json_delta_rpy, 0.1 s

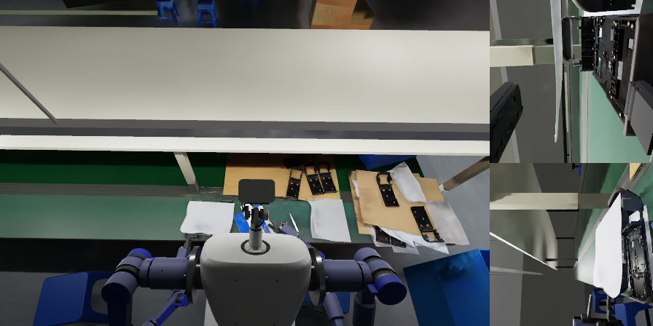R 292 -102 159, 58 81 -2, -1 -2 -100, 81. L 220 339 63, 99 -12 -10, -10 1 -100, 47. Camera -94 32 1398, 52 0 -85, 1 -100 0

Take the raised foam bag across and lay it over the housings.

{"right": {"grip": 1.00}, "left": {"position": {"x": -4.5, "y": 0.7, "z": 2.9}, "rotation": {"roll": -0.2, "pitch": 0.4, "yaw": 0.0}, "grip": 1.00}}
